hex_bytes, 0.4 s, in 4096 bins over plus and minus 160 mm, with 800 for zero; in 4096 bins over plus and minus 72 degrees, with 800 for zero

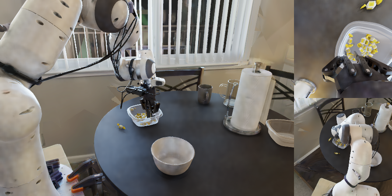R 21 506 936, 9 99 -11, -64 14 76, 34. Camera 541, 0 39 92, 100 0 0

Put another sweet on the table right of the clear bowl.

80380986D8008008009F8
